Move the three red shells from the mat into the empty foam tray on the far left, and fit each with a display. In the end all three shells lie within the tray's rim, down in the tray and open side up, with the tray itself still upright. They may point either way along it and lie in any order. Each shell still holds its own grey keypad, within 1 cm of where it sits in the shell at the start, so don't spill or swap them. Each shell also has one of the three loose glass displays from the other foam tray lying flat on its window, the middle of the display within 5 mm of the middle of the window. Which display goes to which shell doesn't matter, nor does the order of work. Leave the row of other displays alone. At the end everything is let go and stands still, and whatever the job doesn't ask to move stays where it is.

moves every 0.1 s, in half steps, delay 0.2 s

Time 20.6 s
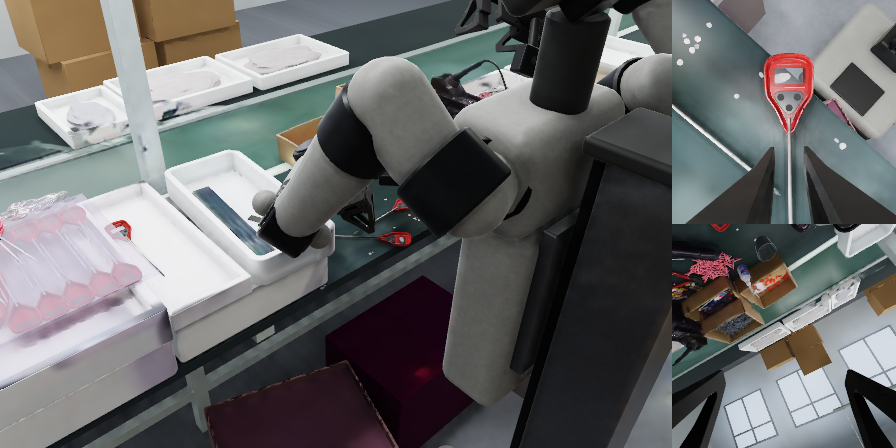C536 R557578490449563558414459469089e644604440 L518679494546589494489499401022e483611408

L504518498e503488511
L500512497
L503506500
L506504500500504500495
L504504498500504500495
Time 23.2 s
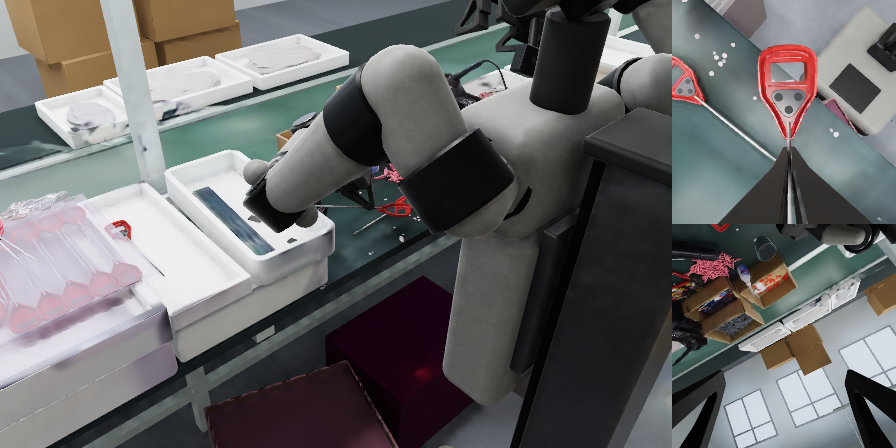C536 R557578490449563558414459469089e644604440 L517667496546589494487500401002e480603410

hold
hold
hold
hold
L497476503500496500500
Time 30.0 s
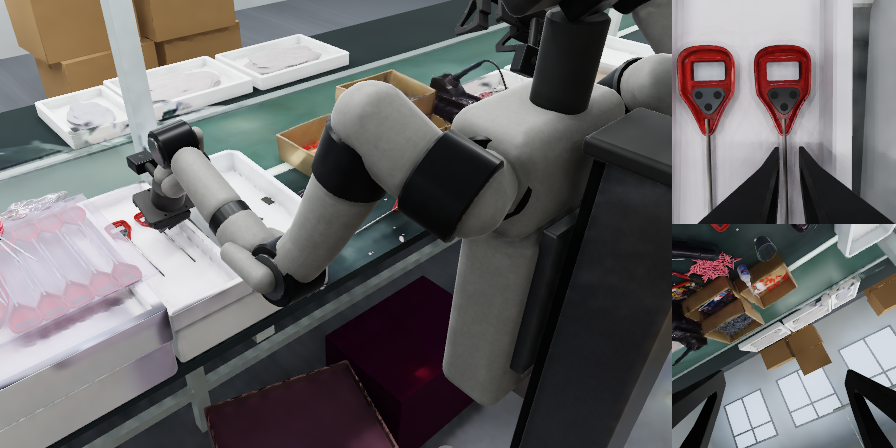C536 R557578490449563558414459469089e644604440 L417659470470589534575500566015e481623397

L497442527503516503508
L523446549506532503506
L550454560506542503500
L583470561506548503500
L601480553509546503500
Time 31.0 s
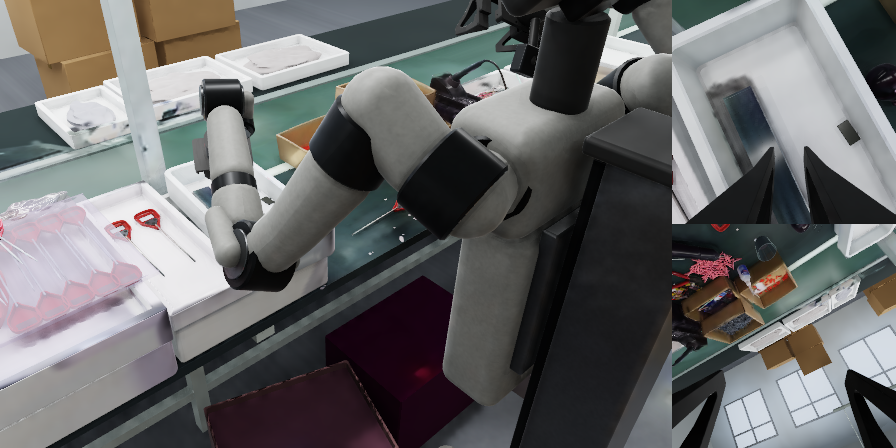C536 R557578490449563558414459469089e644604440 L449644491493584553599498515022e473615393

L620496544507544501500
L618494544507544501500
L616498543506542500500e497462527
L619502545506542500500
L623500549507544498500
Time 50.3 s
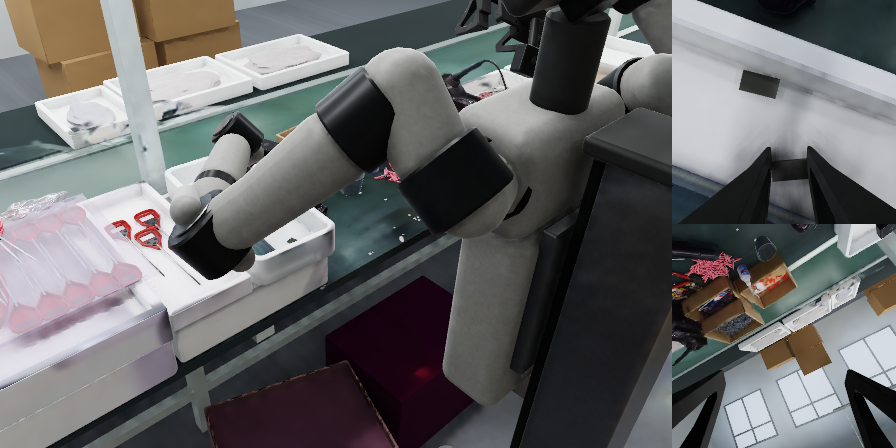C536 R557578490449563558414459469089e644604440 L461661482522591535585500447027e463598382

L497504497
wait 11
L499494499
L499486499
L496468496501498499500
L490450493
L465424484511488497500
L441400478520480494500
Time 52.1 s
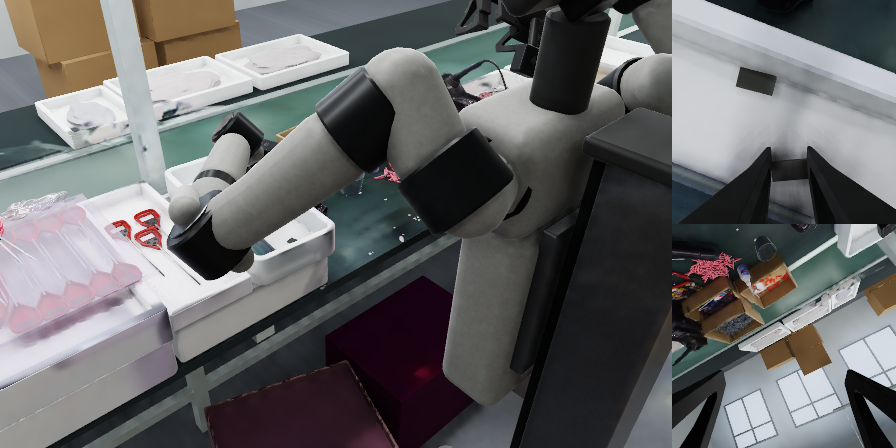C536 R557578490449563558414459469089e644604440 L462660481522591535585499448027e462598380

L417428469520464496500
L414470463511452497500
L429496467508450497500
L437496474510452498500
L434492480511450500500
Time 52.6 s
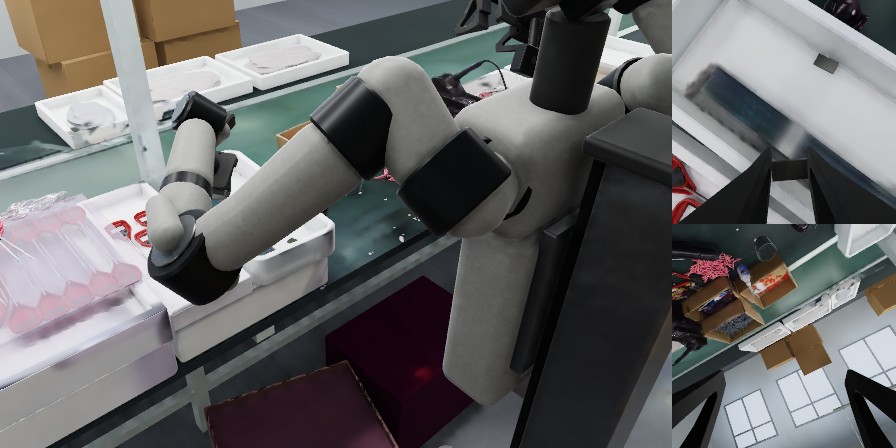C536 R557578490449563558414459469089e644604440 L444644476511585552597502475027e461599371

L440496485510450498500
L450500489510452495500
L449498491511452497500
L447498489510450498500
L447502489508450497500
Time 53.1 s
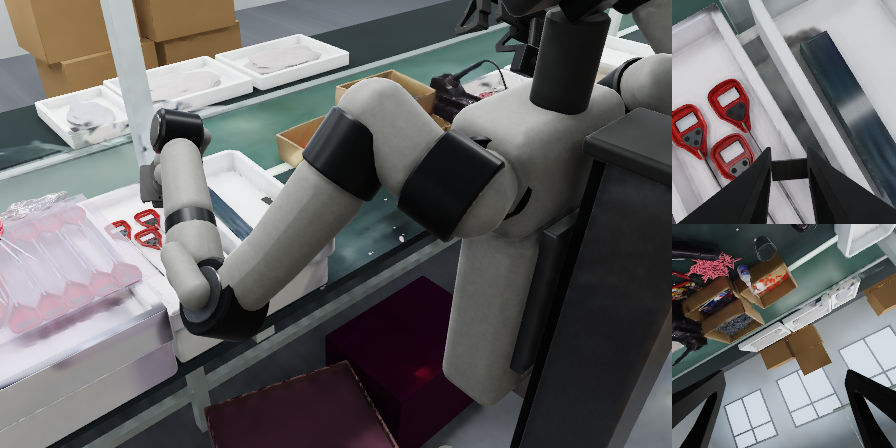C536 R557578490449563558414459469089e644604440 L425645469485581556598503522027e467614372

L454508490505454494500
L461508491504456496500
L481508496500464494500
L496510502497470492500
L496514510498484496500
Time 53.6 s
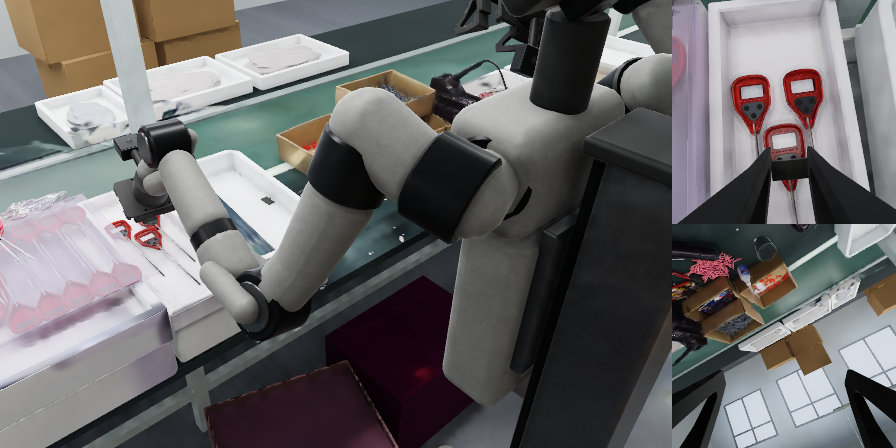C536 R557578490449563558414459469089e644604440 L412648464464581547580501560027e478626384

L491514519
L489504515
L495492509
L496480510
L496480510
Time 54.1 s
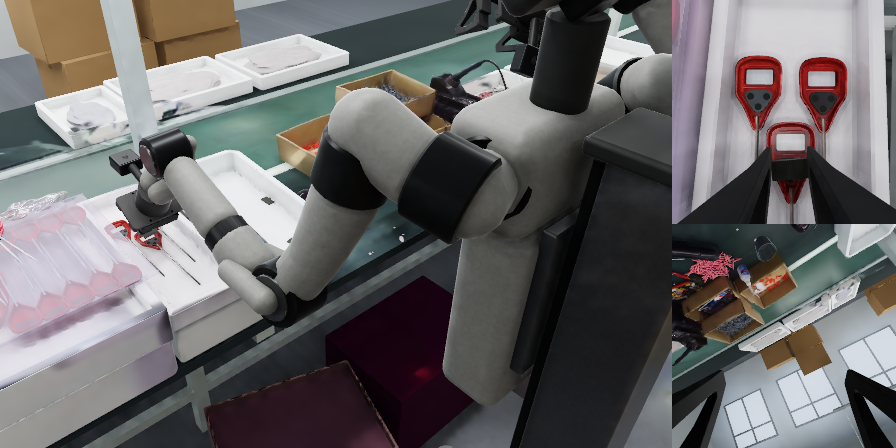C536 R557578490449563558414459469089e644604440 L411655464462583540573500569027e482627391

L496480510
L497482509
L497486506
L499492504
L500496503
hold
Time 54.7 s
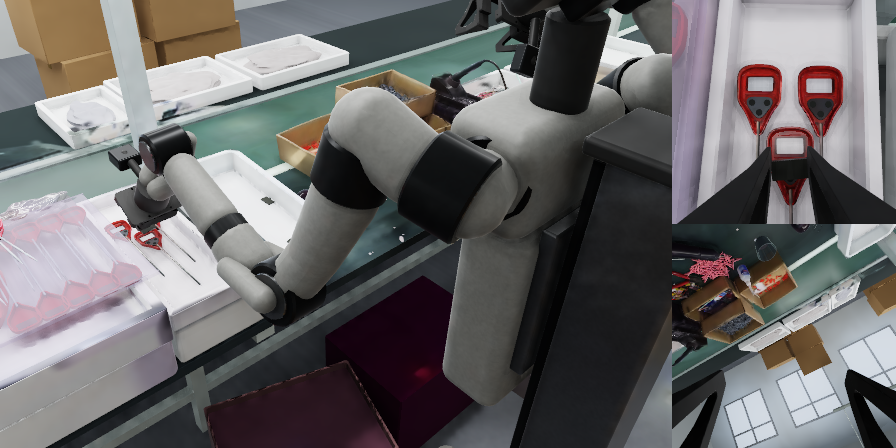C536 R557578490449563558414459469089e644604440 L410653465461582541573501568027e482627391

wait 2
L497508506
L492518512
L492522512500502497500
L493520510
L493512507
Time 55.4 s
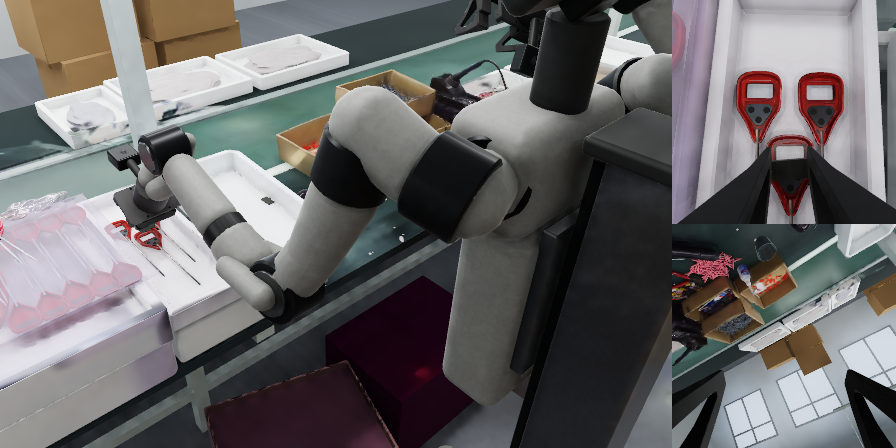C536 R557578490449563558414459469089e644604440 L409654466461582542573500568027e481626392

L495512506
L499510501
L499506499
hold
hold
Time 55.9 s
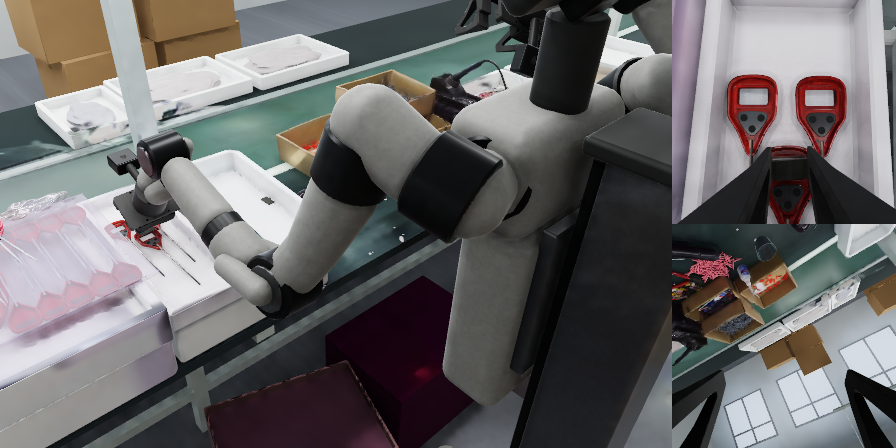C536 R557578490449563558414459469089e644604440 L408657468462582542574500568027e481625393

L500502500500500500514
L500502500500500500509
L501502499500500500506
hold
hold
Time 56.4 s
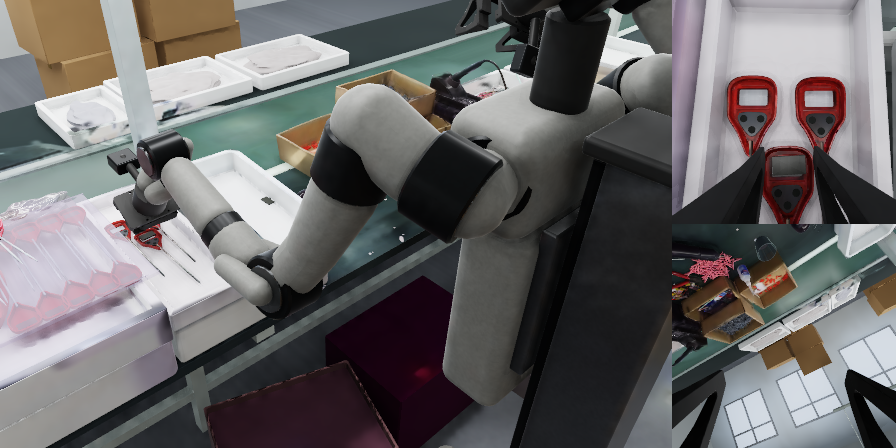C536 R557578490449563558414459469089e644604440 L408657468462582542574500568037e481625393

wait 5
L500494500
L499484499
L497470500
L497458500
L500450506501510501500
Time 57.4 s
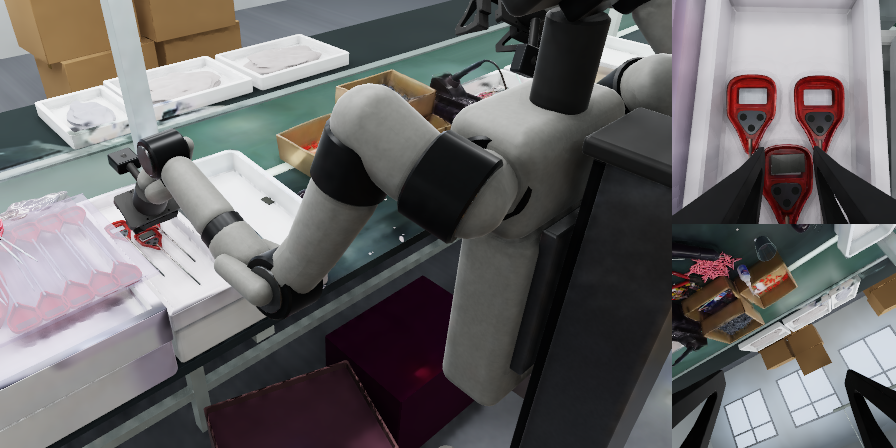C536 R557578490449563558414459469089e644604440 L409656468462582542574500567037e480625392

L504452507501518501500
L512462508499532501500
L522468515499544501500
L530474517499550501500
L532478516499550504500
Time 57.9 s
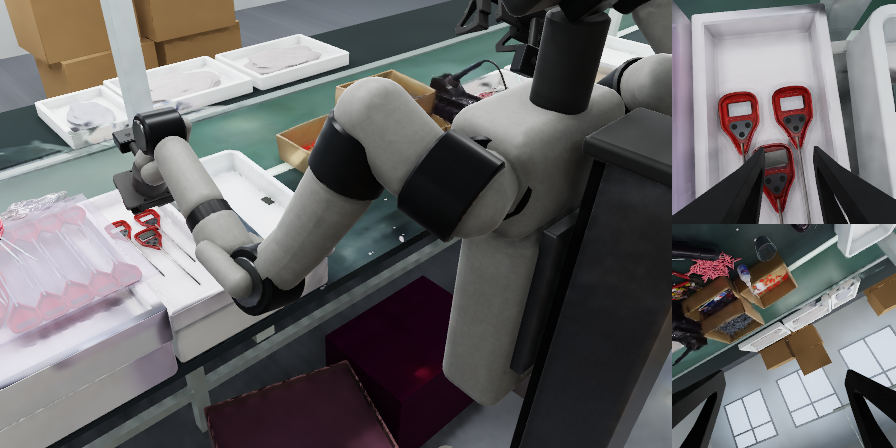C536 R557578490449563558414459469089e644604440 L413647471471582549585498553037e474619388

L542484523500552503500
L546486524500552503500
L545486522500550503500
L543488524500550503500
L543492524500550503500
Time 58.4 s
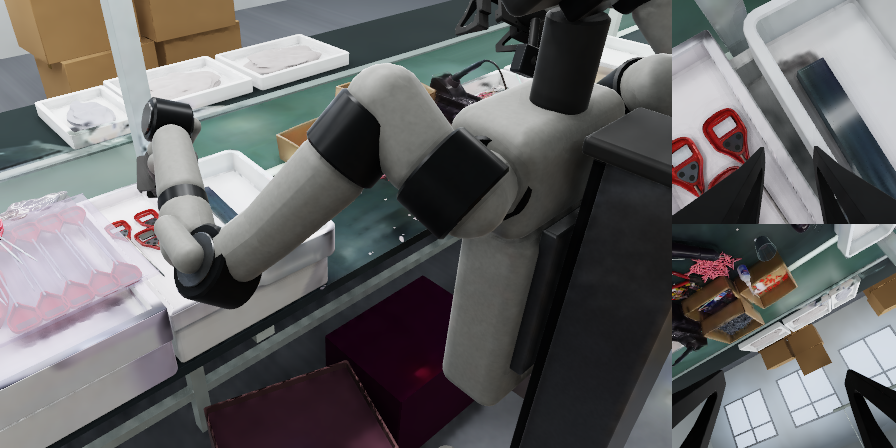C536 R557578490449563558414459469089e644604440 L427645478497582557600498508037e463606378

L545490525502550504500
L546492527502550504500
L548494528501550501500
L552498529500550500500
L561500535501552501500
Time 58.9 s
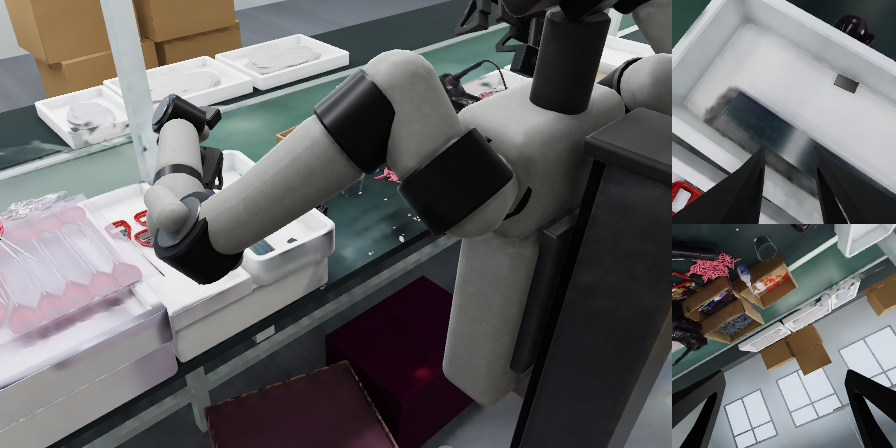C536 R557578490449563558414459469089e644604440 L441645485522582553593499462037e461596378

L565504536503550500500
L559510533503548500500
L550524525501540501500
L546532521500532500500
L529528513501518499500
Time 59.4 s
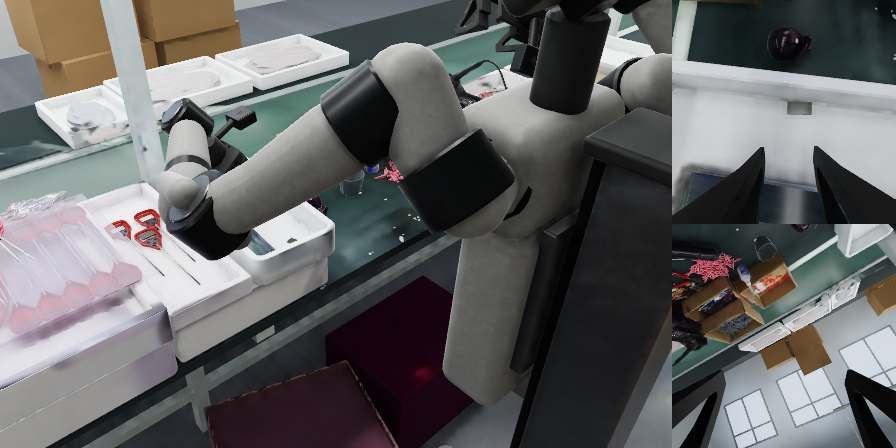C536 R557578490449563558414459469089e644604440 L455648491543581540568500427037e462594386

L510520507
L499512501
L496506502
L499498504
L499496504
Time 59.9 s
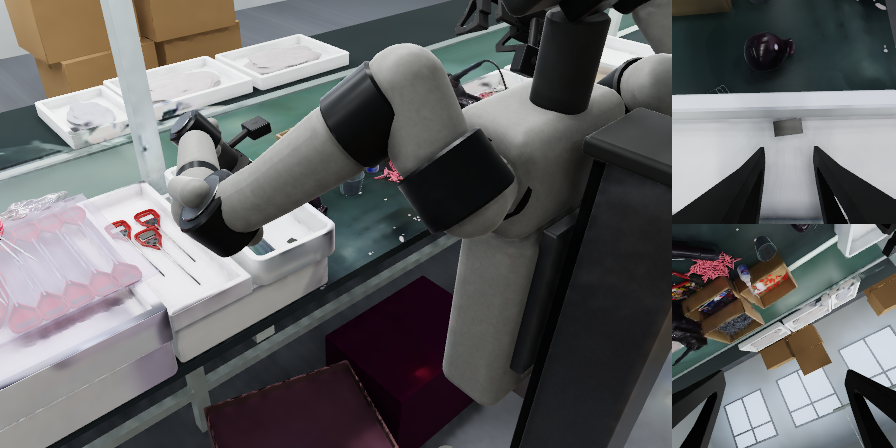C536 R557578490449563558414459469089e644604440 L460653493547581535560499420037e465597390

L497496503
hold
L512508511500500500507
L526518519500500500507
L529522522500500500505
L523532513
L509532505
L503526500
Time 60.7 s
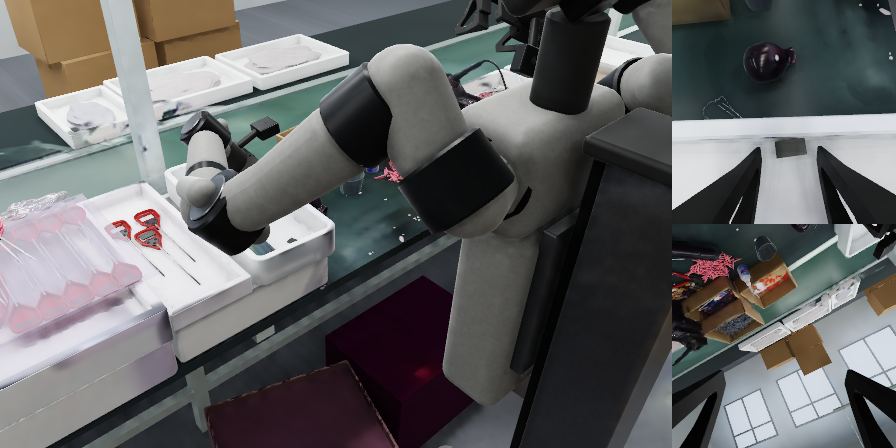C536 R557578490449563558414459469089e644604440 L464655497547581535559500419042e466598393

L500514500
L501506501
hold
hold
hold
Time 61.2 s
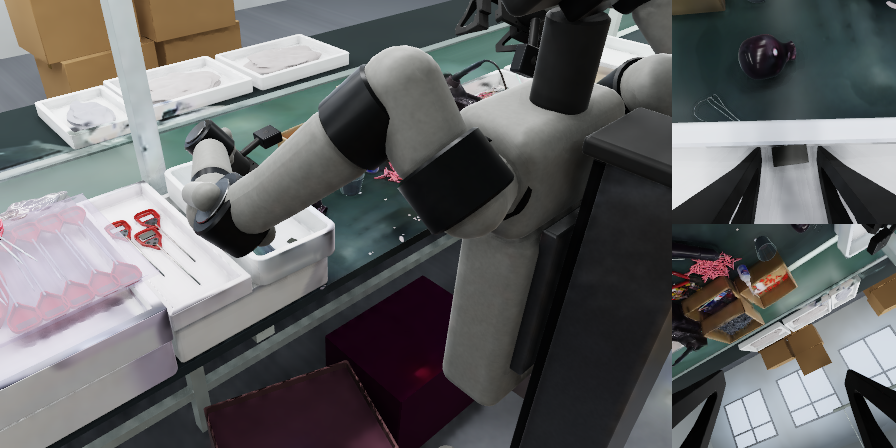C536 R557578490449563558414459469089e644604440 L464659497547581534559499419042e467600394

L500506500
L500510500
L500510500
L499508501
L499504501
hold
L499504499500500500495
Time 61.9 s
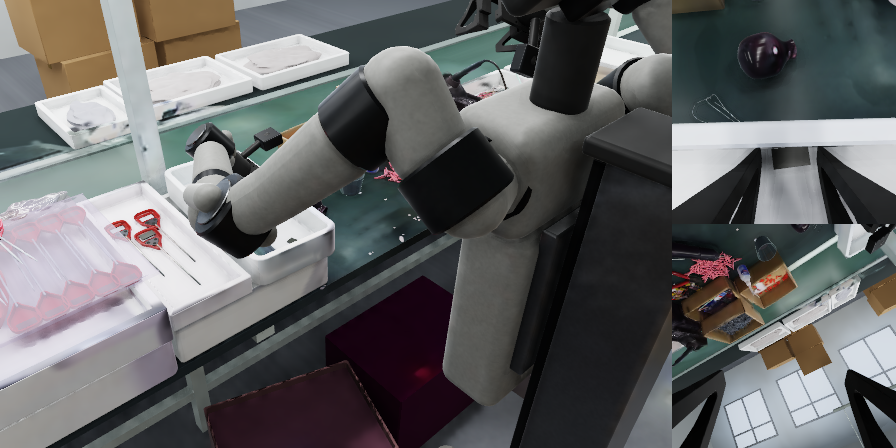C536 R557578490449563558414459469089e644604440 L464661497547581534559500419042e467601394

L499504499500500500495
L499504499500498500494
L497504497500498500494
L499502499500500500495
L497502497500500500494
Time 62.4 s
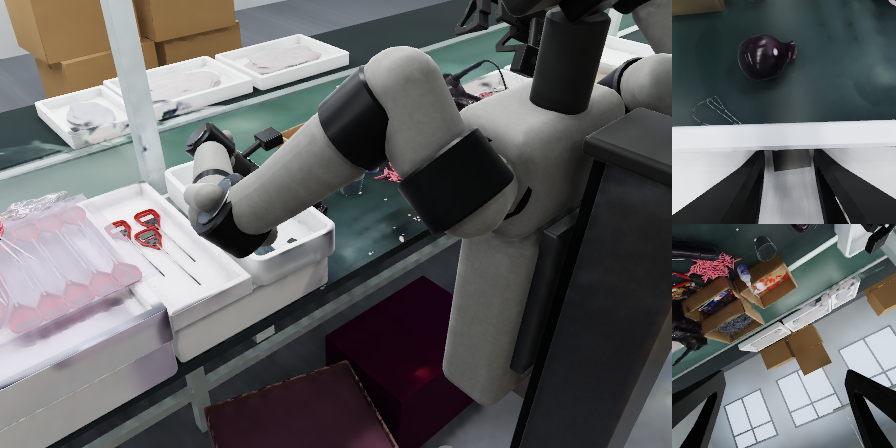C536 R557578490449563558414459469089e644604440 L464661497547581535559500419036e468601395

L497504497499500499494
L497504497499500499494
L498504496497498500494
L500502497499500501495
L499502499500500500495
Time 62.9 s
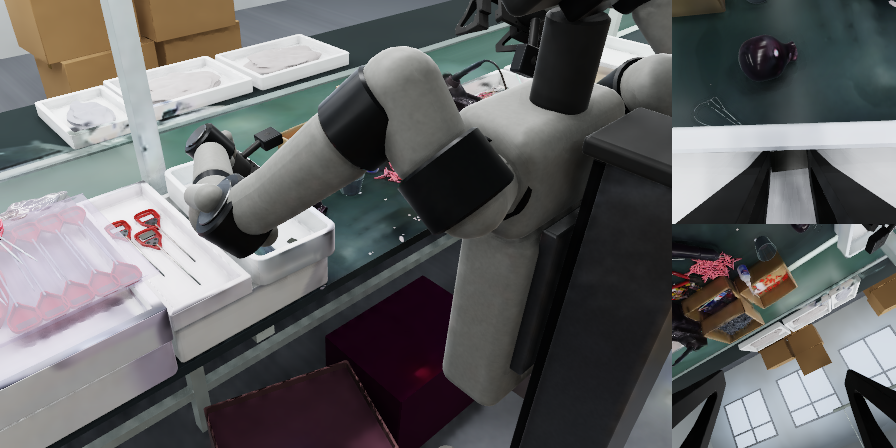C536 R557578490449563558414459469089e644604440 L464661497548581535559500419028e468601395

L499502499500500500507
hold
hold
hold
L500494497
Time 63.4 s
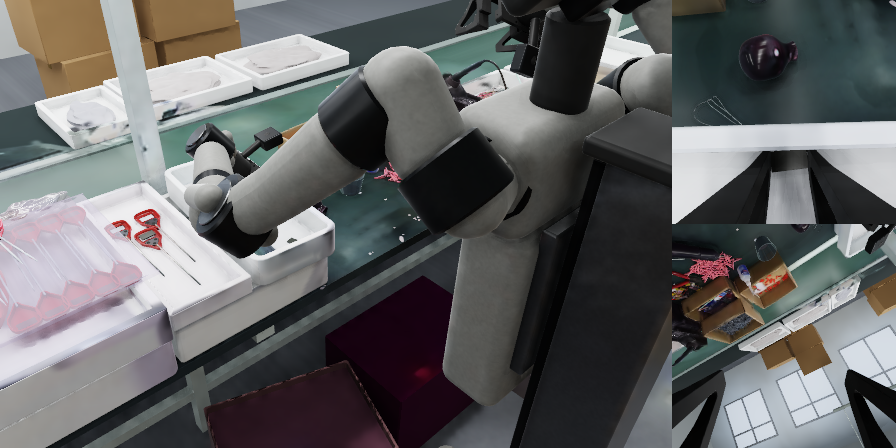C536 R557578490449563558414459469089e644604440 L464661497548581535559500419028e468601394

L501486499
L496468496
L491450497500496500500
L470426491501484501500
L450406486504474501500
L426426477503460503500
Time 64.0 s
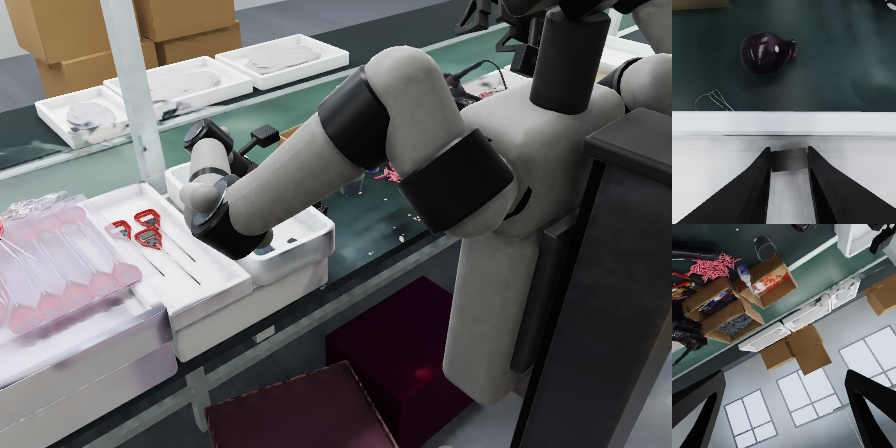C536 R557578490449563558414459469089e644604440 L463657495547581535563498422028e466600392

L411450472503450503500
L418470470501450501500
L427482470501452499500
L430488473501452499500
L428486474501450501500
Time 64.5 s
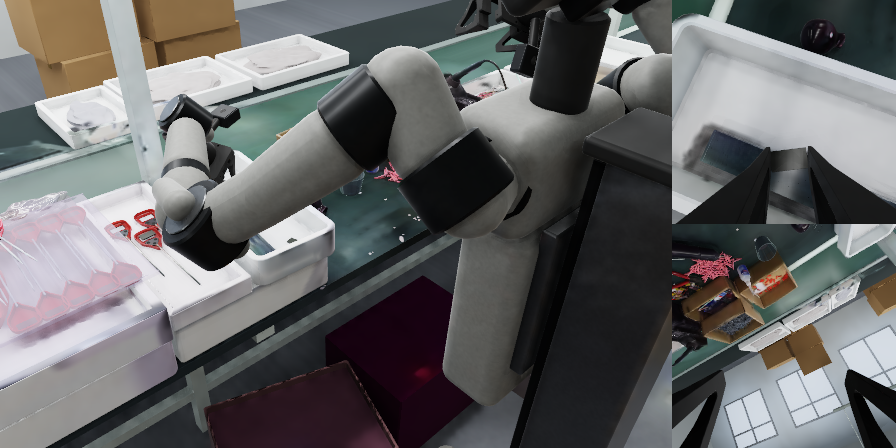C536 R557578490449563558414459469089e644604440 L445646489529582550587499451028e462596382

L431488474501450501500
L433488476503452500500
L434490477503452500500
L438490481503452500500
L446490488504454498500
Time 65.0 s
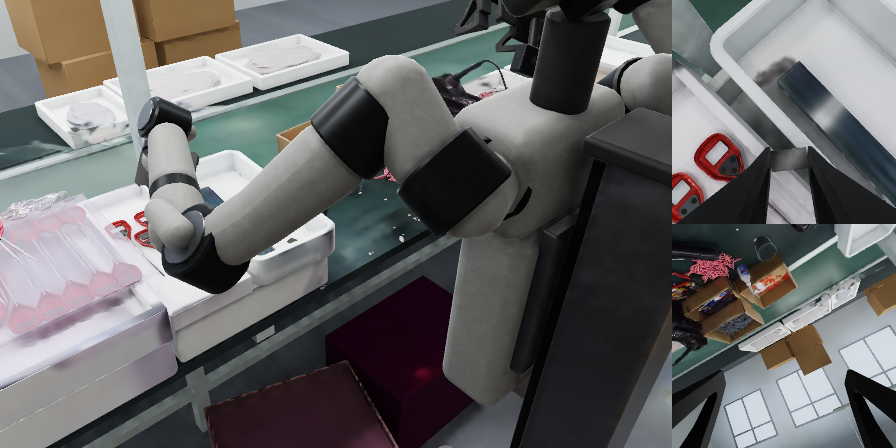C536 R557578490449563558414459469089e644604440 L424646480503583556600500495028e462601378

L443490488504454498500
L440496485504452498500
L443500485504452498500
L452504490504456498500
L459506494503458497500
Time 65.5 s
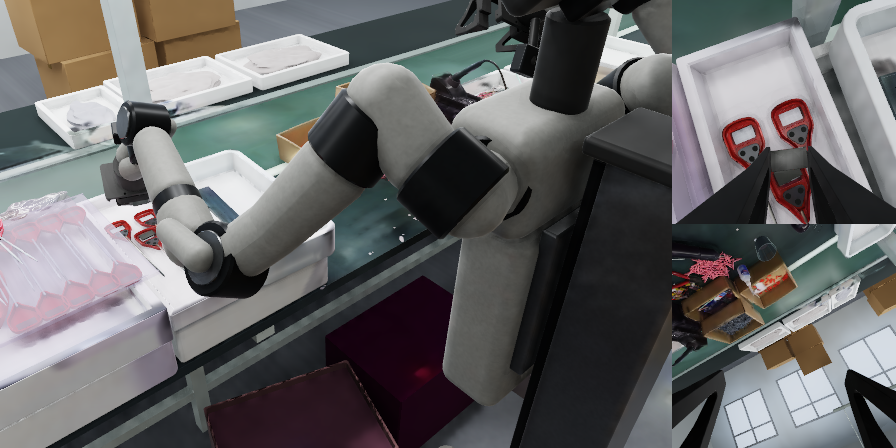C536 R557578490449563558414459469089e644604440 L406646472477582552592501539028e466609384

L470508502504466498500
L482510508504472498500
L488512519503486500500
L491516524
L494500521
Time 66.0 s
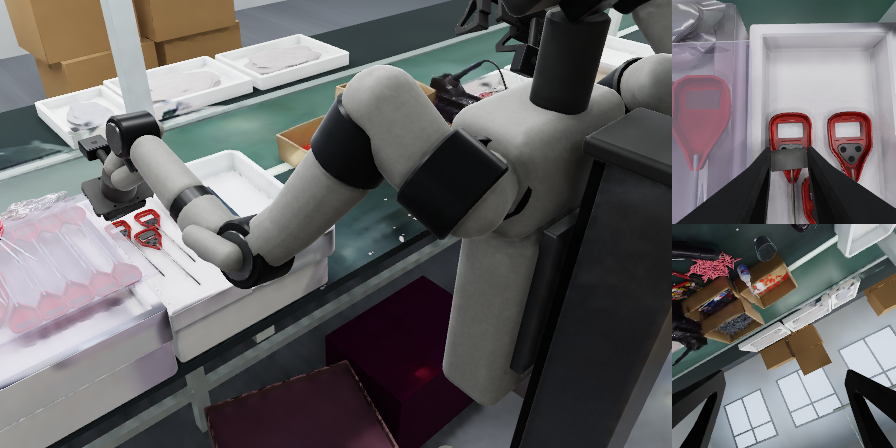C536 R557578490449563558414459469089e644604440 L397651468463583541575501566028e472613394

L498480520506502503500
L501474520506502503500
L501478517506502503500
L501482517507502501500
L501482517507502501500
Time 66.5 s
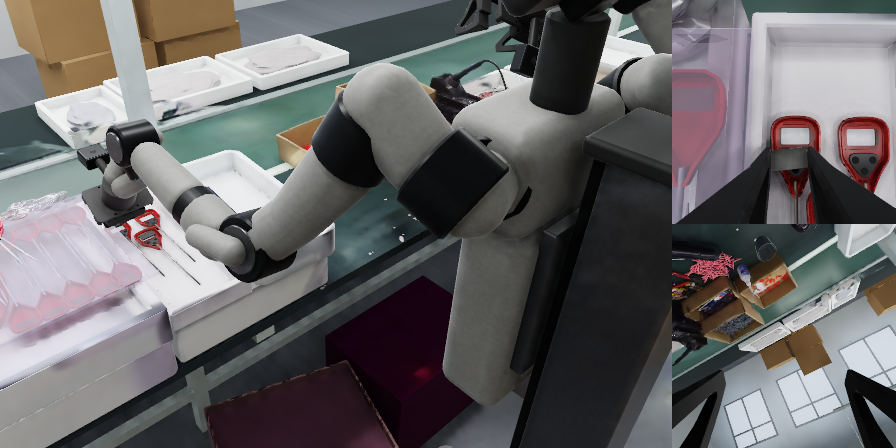C536 R557578490449563558414459469089e644604440 L395655468462584540574501567028e473613396

L502486513
L502488510
L500492506
hold
hold
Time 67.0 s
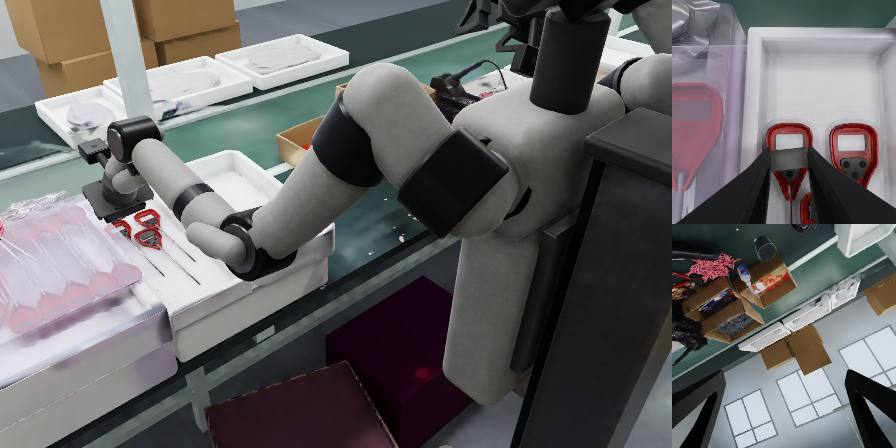C536 R557578490449563558414459469089e644604440 L395653470462582542575501567028e473612397

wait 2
L496510504
L493520507
L493526507
L492520506497502500500
L492512506
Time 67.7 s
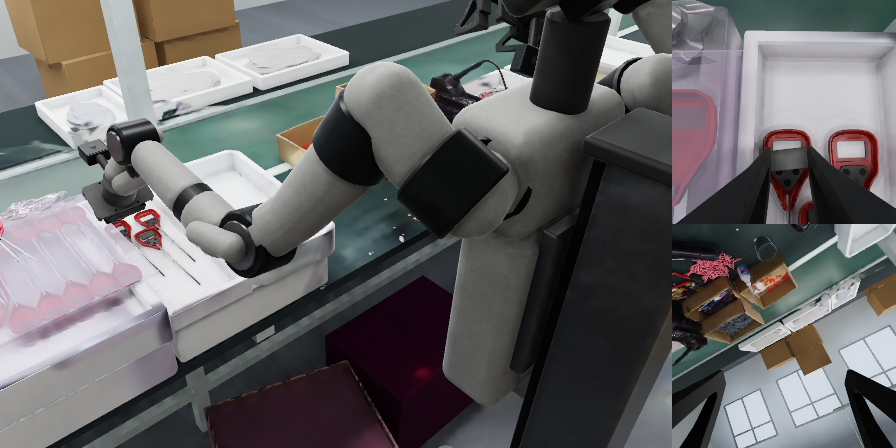C536 R557578490449563558414459469089e644604440 L395655472462582543575499566028e473612398

L493508504
L497506500
L500504500
hold
hold
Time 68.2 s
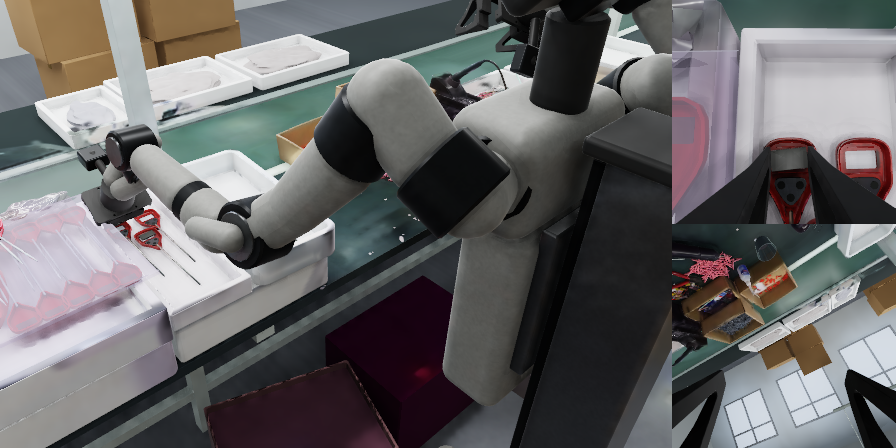C536 R557578490449563558414459469089e644604440 L393657473462582543575500566028e472609399

L500502500499500501514
L500502500499500501512
L501502499500500500508
hold
hold
